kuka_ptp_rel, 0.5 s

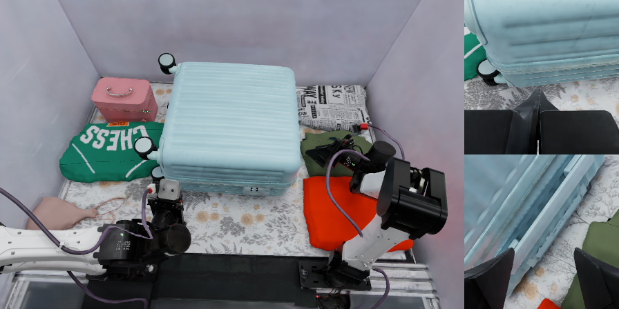R joints -20 103 34 53 -66 19, 375 -273 108, 68 72 -13, 56 -63 -54, 72. L joints -84 47 29 -27 -69 -43, 171 141 174, 96 -13 -25, -14 -99 0, 0. Camera -97 -3 847, 51 0 -86, 3 -100 1

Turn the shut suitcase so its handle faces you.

R: PTP_REL {A1 0.41, A2 5.05, A3 0.75, A4 5.17, A5 4.13, A6 21.35}
R: GRIP(66.1)
